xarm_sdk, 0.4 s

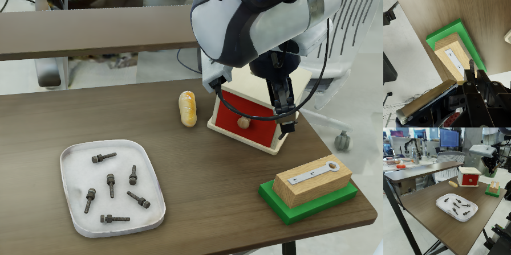R 549 -132 154, -4 -38 -92, 99 -14 1, 13. Camera -97 213 690, 74 -22 -63, -17 -98 15
arm.set_servo_cartesian([548.7, -131.8, 154.3, 179.3, 22.6, 81.6])
arm.set_gripper_position(126)

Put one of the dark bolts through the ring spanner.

arm.set_servo_cartesian([552.9, -200.6, 148.8, 180.4, 37.1, 82.0])
arm.set_gripper_position(0)
